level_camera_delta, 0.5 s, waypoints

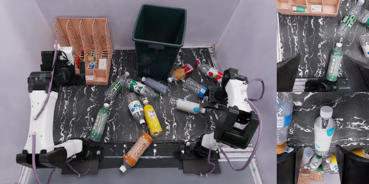R 369 820 428, 0 100 9, -24 8 -97, 62. L -295 632 443, -1 71 70, 100 0 1, 88. Camera 947, 0 86 51, 100 0 0

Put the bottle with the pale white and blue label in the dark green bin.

R505526488491506500499 L500500500500500500501
